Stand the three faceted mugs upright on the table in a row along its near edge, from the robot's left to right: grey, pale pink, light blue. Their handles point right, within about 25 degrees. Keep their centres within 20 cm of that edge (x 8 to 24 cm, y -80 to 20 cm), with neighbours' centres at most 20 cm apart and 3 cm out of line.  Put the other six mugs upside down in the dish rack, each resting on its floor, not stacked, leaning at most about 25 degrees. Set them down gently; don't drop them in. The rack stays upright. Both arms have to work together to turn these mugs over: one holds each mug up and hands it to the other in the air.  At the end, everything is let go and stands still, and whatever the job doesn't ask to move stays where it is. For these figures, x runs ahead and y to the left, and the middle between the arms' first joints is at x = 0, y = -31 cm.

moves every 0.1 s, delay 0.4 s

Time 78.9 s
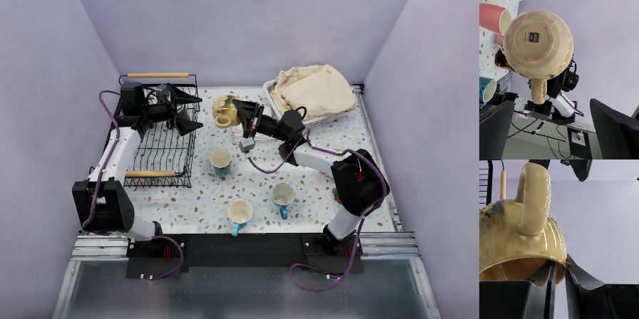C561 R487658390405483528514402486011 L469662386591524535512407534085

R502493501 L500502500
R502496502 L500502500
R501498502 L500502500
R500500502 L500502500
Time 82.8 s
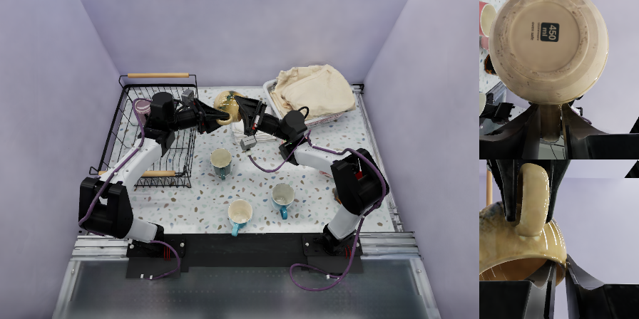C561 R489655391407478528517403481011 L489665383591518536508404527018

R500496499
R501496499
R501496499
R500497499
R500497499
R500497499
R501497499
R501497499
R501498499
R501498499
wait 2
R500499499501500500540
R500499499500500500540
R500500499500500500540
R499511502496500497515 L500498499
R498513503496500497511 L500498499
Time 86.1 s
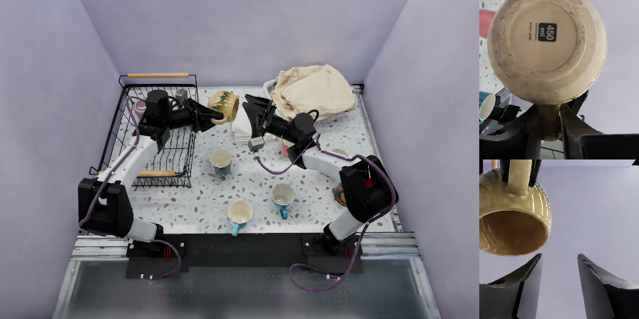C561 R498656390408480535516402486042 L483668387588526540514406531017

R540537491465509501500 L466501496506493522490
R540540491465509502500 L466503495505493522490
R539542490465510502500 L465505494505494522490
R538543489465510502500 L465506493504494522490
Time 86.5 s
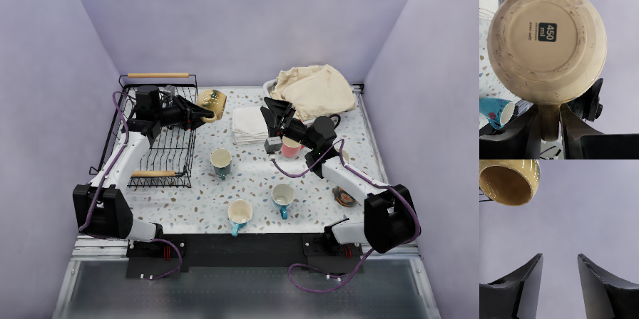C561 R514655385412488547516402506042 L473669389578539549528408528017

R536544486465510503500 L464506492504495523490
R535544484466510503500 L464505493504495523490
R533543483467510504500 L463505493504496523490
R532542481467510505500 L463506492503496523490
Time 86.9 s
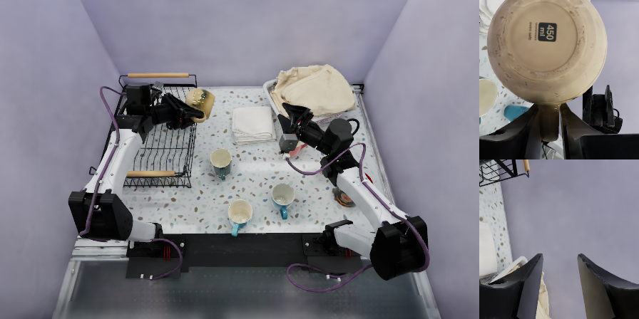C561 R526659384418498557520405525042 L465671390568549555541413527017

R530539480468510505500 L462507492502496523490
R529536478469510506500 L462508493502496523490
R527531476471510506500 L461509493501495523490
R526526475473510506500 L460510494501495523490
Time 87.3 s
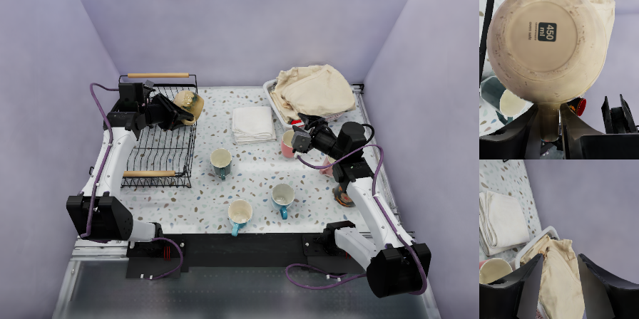C561 R539668380427514567526415546042 L455674390554560559556422528017

R524524473474509506500 L459510495500495523490
R522524472474509507500 L458509496500495524490
R521525470474510507500 L457509497500495524490
R519524469474509508500 L457511498499495524490
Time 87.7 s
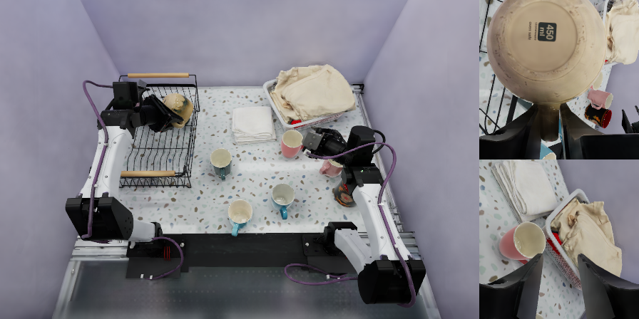C561 R552680375438533571538433564042 L444679390538570561570436531017

R518522468475509508500 L456514499498494523490
R518521468476510507500 L455516499497494523490
R516519467477509506500 L455518500497493523490
R516521467477509506500 L454522501496493524490
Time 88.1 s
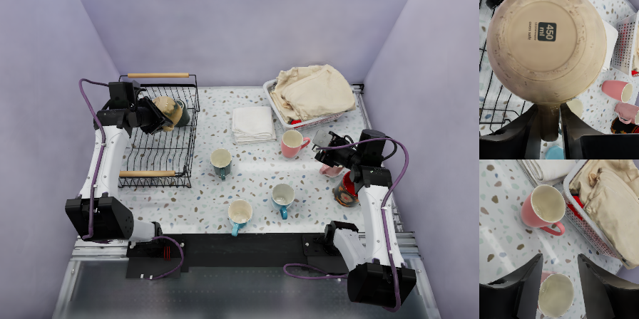C561 R563688368448548570550450571042 L433682391521575562580450533017

R519520467476510505500 L454524502496493524490
R520520466477511505500 L453525503496492524490
R511512475483506504500 L463519503497494519490
R509510477485505504500 L465515503498494518490
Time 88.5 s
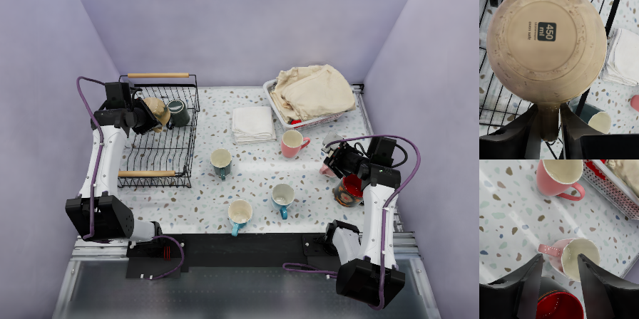C561 R570693360455559567561466572042 L424685391505578563586464537017

R507507480487504504500 L468511503499494516490
R509506481488505504500 L468512503499494516490
R506504486491503504500 L472511501499495513490
R504503488492502504500 L475511500498495512490
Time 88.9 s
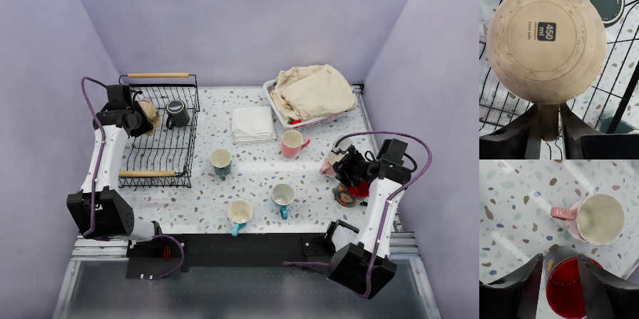C561 R578700351462572558571483568042 L414690392490580560589480542017

R504501491494502504500 L478510499498495511490
R505500492494503504500 L479510499499495510490
R504500494495503504500 L480510499498495510490
R502499495496502504500 L481510498498496509490
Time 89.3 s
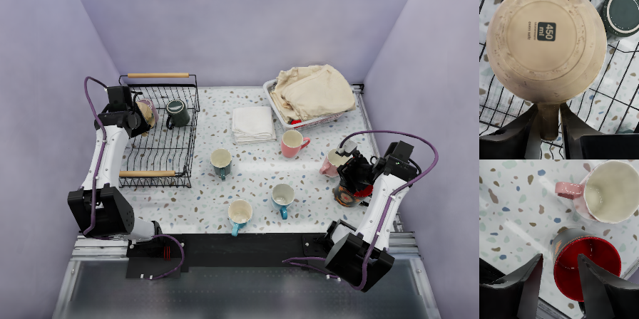C561 R582703346465578551576492565042 L408693393480578559589490544017

R501498496498501504500 L482508498498496508490
R501498497498501504500 L483509497498496507490
R502498498498502504500 L484510496498496507490
R501498500499501504500 L485510496498496507490
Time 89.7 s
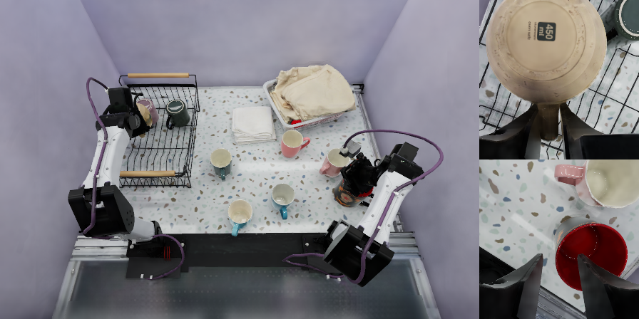C561 R585704343467581548579496561042 L406694393475577558589495545017

R499497501499501504500 L486508496498496506490
R497496502500500503500 L487506496498496506490
R496496502501499503500 L488504497499496505490
R496496502501499504500 L488504497499496505490
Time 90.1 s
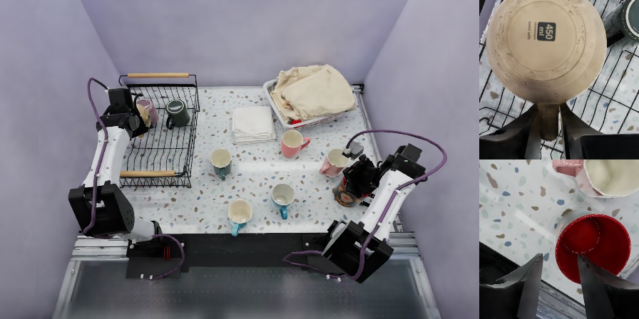C561 R587705341468583546581499559042 L404696393474577558589497545017

R496496503501500504500 L488504497499496505490
R495496503501499504500 L489504497498496504490
R495497503502499503500 L492503497499497503490
R495498502502499503500 L496501499
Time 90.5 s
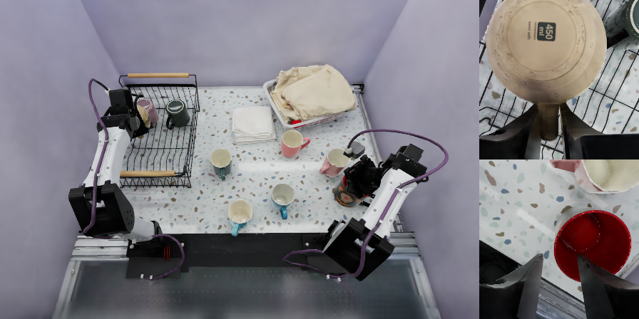C561 R588705341468583545581499559042 L404696393473577558589498545017

R496498502
R497499502
hold
hold
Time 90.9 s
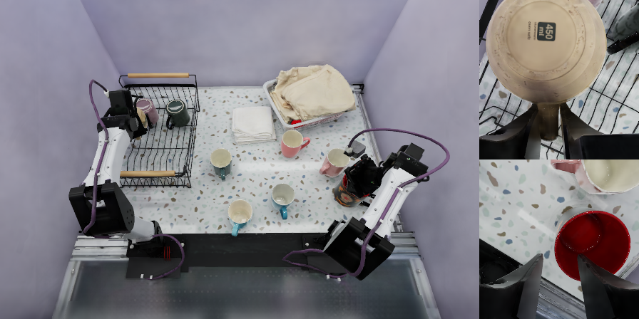C561 R587705341466583545581501559042 L401697392468576556588502548017

hold
hold
R502504501 L500501504502501500490
R504507502501500498500 L499502507504501500490
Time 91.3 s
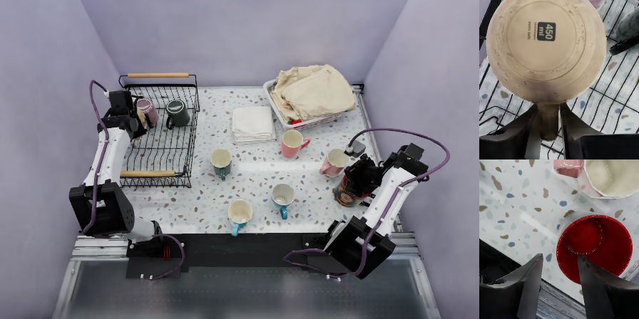C561 R586704342464581546581502559042 L400697392467576556587502549017

R504516502 L498511509505501501490
R504524501502500498500 L496519510506501501490
R502533499 L495528509506501501490
R502535498 L494531509506501501490
R501532499501501499500 L494531509506501501490
R501529499 L495531510506501501490
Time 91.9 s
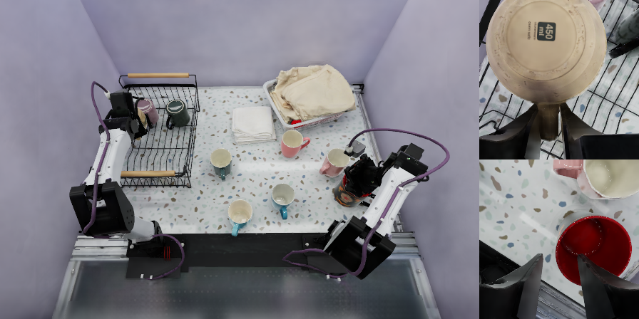C561 R587706342465581546580501560042 L400701394467575558588502548017

R501522500500501499500 L496529508505501501490
R500517499 L497527507504501500490
R501512500500501499460 L498520506503501500490
R501510499500501500460 L498515507504500500490
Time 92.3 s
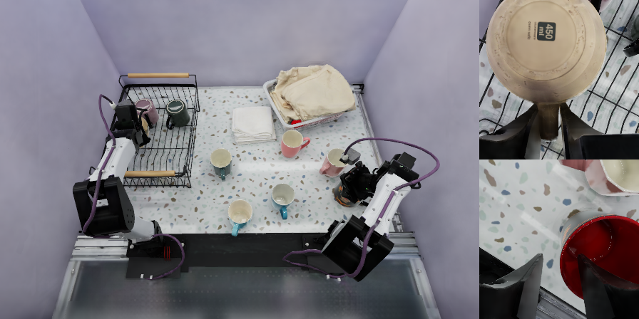C561 R586715340464582545580502559042 L398713393466574558587503548017

R501508499499501500472 L499513507503501499490
R500508498499501500495 L500513505
R499508498499500500495 L500512503
R500508498499501500495 L501510501500501499490
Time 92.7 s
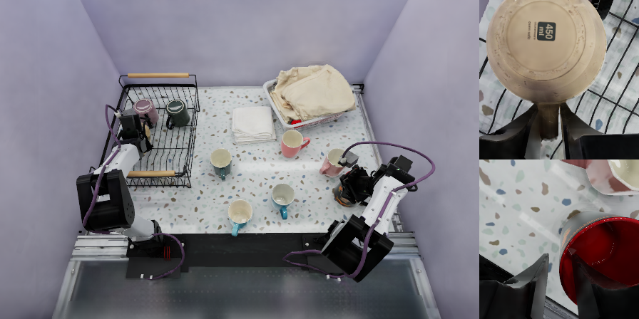C561 R586718340465581546580501559017 L398722392465574558587503548017

R498502498499500501495 L501505501
R497496497 L501502503
R496480497 L501501502501501499524
R495465497499499502495 L501501502501501499524
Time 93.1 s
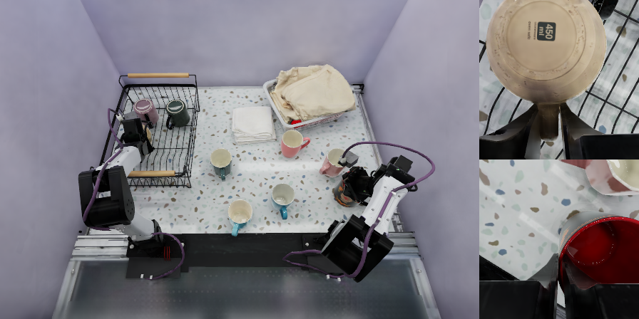C561 R586718341465581546580501559006 L397726393465573559587503549017

R496466498 L502502501500501499522
R501455502 L502506496497501498500
R503451504503501498495 L503508494496501498500
R502447503503501498495 L503508494496501498500
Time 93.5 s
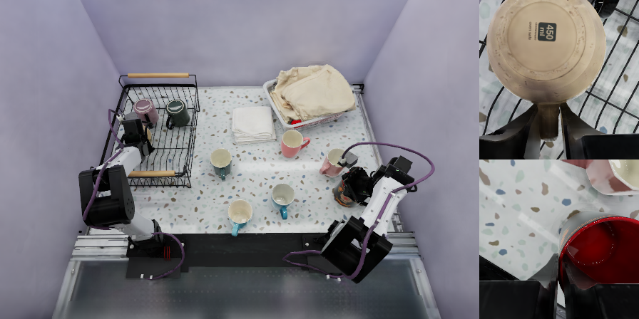C561 R585717339463582544580505559006 L397725394465571561587502549038

R503443504503505497495 L504506490495500498500
R504444503502509496495 L505505486494500498500
R503449502501510497495 L506504484493500498500
R498446504504515498495 L511492481495499495540
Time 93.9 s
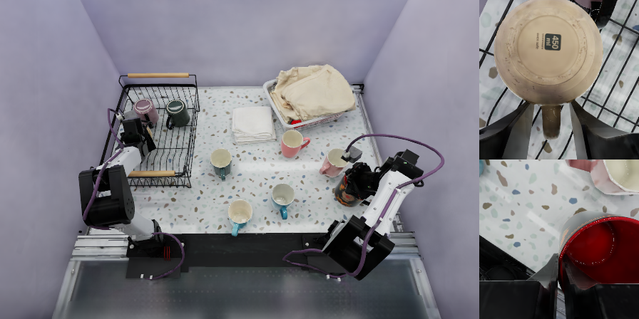C561 R585706340463582544580505559006 L397725395465570562587501549040

R492442507506519499495 L517478479498498492540
R479438513508519505495 L526461481504497487534
R470435518511518510495 L533450486510497483508
R463440524509514518495 L540449493513498479505
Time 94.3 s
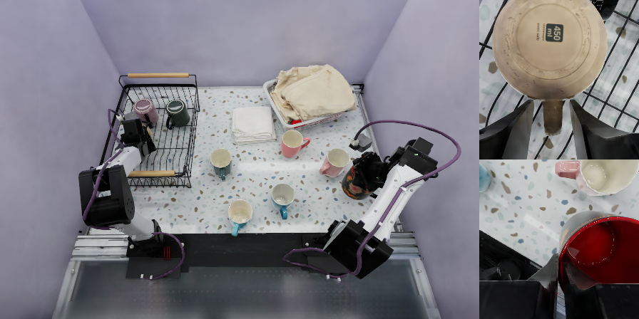C561 R586694340467581548585503553006 L398726393465573559587503549045

R459446529507510524495 L545455497513499477500
R459452534505507526495 L546464501511501476500
R461457538504505526495 L547469503510502475500
R471464533506504520495 L537478502507502480500
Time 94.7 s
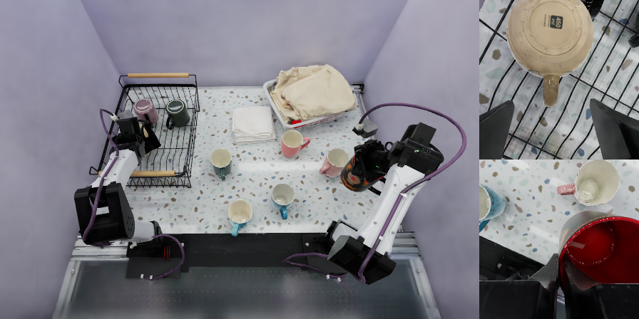C561 R580679344470578555591506541006 L402714389469572563586492551085

R473463536507504519495 L538477504508503480500
R470460536508503519495 L540474506509504479500
R473461533508501517495 L535476506508504482500
R470461537507501519495 L538471508509505481500
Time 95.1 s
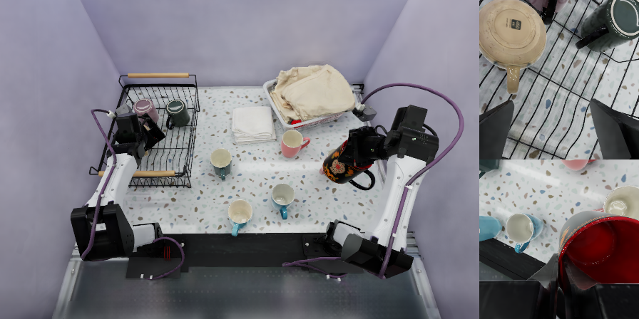C561 R569672350456572554589529534006 L413703390483567572582469548085

R469460538507501521495 L539467511511505480500
R471461533508501518495 L536468510510505482500
R468458534508501520495 L538466510511506481500
R466455536507501522495 L540464509511507480500
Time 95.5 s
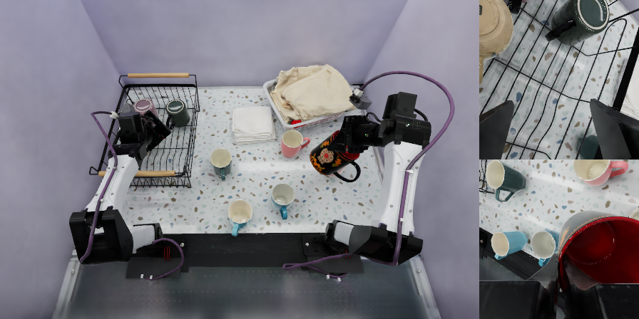C561 R561669359446566552584547528006 L423699391496565576576453544085

R469456532507501520495 L536467508511506482500
R466454534507501521495 L539465506511507481500
R464453534507502522495 L540463505511508479500
R467453528508501520495 L536467503509508482500
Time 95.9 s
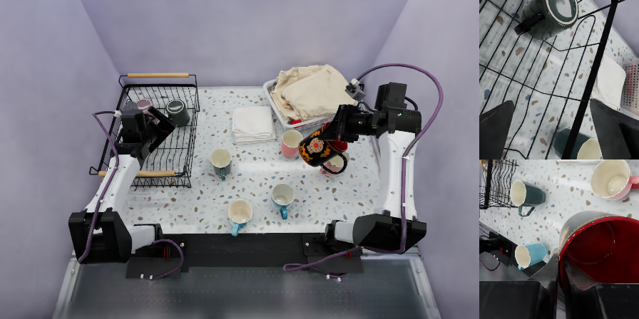C561 R554667367438559552577560522006 L432694394509559580569439538085

R464451529507501522495 L538468500508509481500
R463452530505502524495 L539468498508510479500
R467456525505501521495 L535471497507509482500
R464457526505502522495 L537471494507510481500
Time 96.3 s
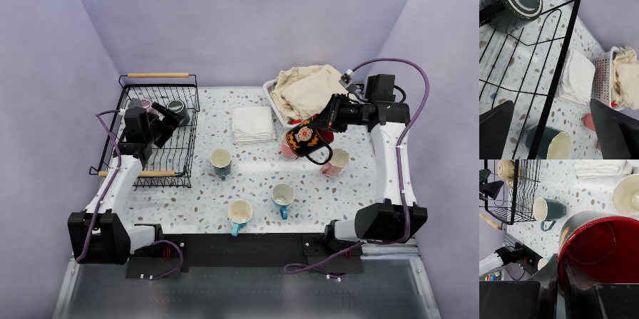C561 R548665375433553552568571517006 L440688396520552583562427531085

R462459527503504523495 L538472490506511480500
R467462522504504520495 L533477490505510482500
R465462524503505521495 L534477486504511481500
R465463527502508522495 L536476484504512479500
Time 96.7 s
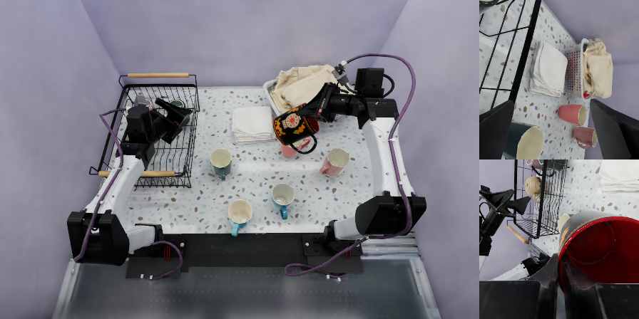C561 R539660383427543554557581512006 L449682396533543584551417523085

R472464524504507519495 L531480485504511483500
R467465523502507521495 L532478481504513482500
R464463523501508524495 L532476478504514480500
R458463523500508527495 L535475471505516478500
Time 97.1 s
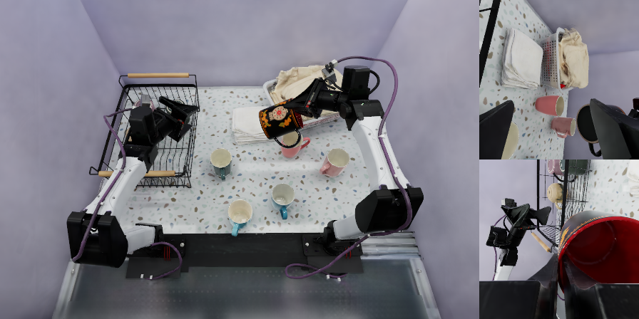C561 R530658388423534554543590504006 L457676395545534583539409516085

R457463522500507527495 L535476467505517478500
R468460518503506524495 L527478472504515482500
R476459516505506521495 L521482476504513485500
R482458513507506518495 L517487478503511488500
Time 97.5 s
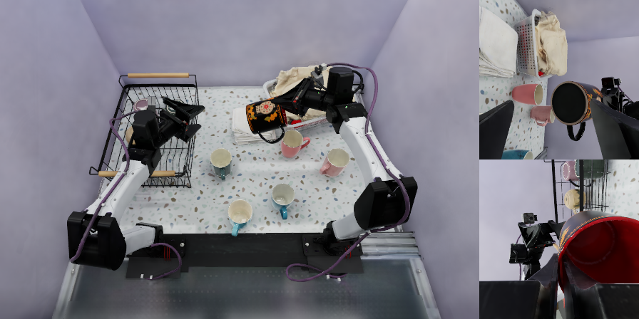C561 R520660394422528555529595493006 L466672391557524579525404511085

R482459510507505516495 L516493478502510490500
R482462508507503515495 L515494479501509492500
R487463506508503513495 L511493483501507494500
R490463505509503511495 L509494486501506495500
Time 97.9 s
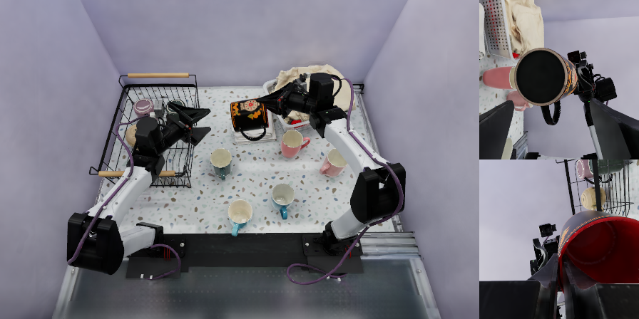C561 R509663398420523556514597481006 L472668385568512573511401506085

R493464504509503510495 L507497488501505496500
R492464503509502509495 L507500488500505497500
R491466503509502509495 L507502488499505498500
R491468503509501508495 L507502488499505498500
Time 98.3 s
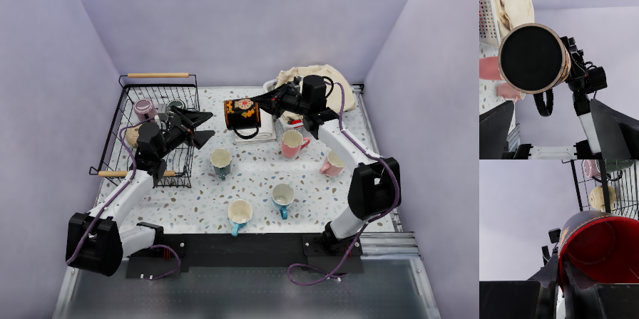C561 R505665399419520556508597476006 L475667382572507569505400505085

R492466502509502508495 L507501489500504498500
R494463502510502508495 L507501490500504498500
R496460502511502508495 L506500491500504498500
R496460502511502508495 L505498492500503498500
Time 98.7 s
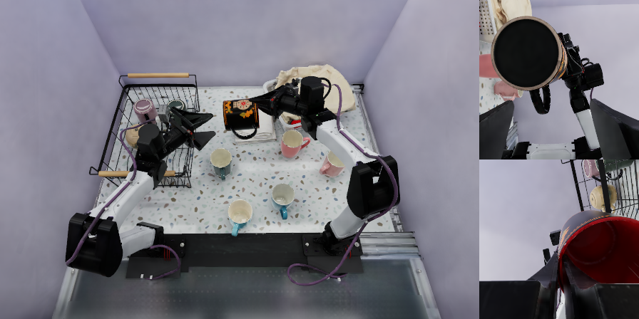C561 R504667399419521555507596473006 L476667380573506568503400505085

R496459502512502508495 L505499492500503498500
R496459502512502508495 L505499492500503499500
R496461502512502508495 L504499493500503499500
R498464501511501507495 L503499495
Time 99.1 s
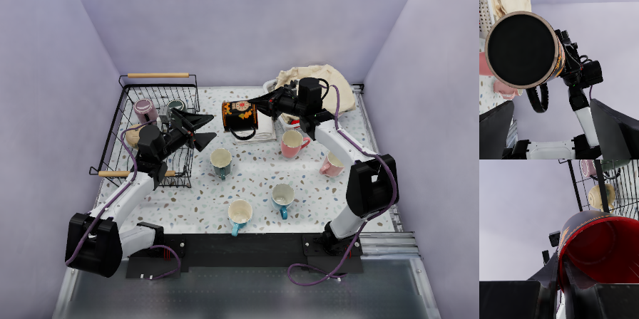C561 R503668399419522555507596472006 L476668380574506567503400505085

R500468501510501505495 L501500498
R501473500509501504495
R501477500508501502495
R501480499507500502495
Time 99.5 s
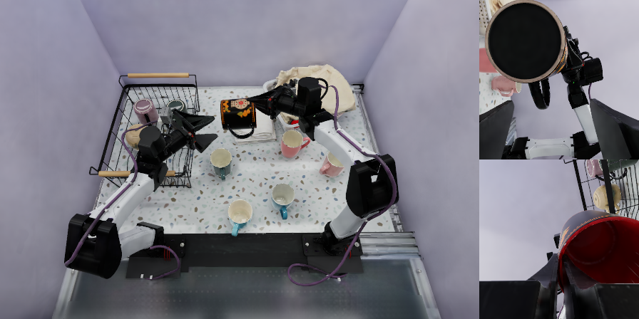C561 R502665400419518556504596473006 L477668378575505566502400505085

R501484499505500501495
R501490498503500500495
R500498499
R500504500
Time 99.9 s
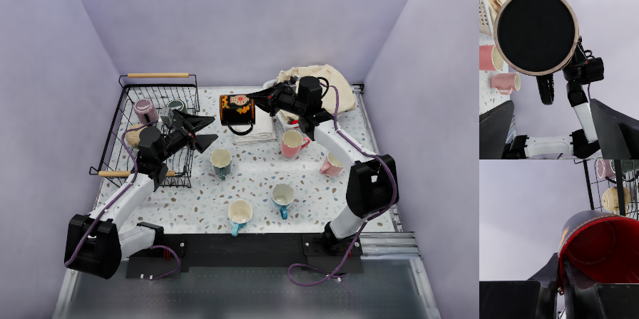C561 R502660401419513558500598479006 L478667377576505565502400505085

R500507501
R500507501
R500507501
R500507501
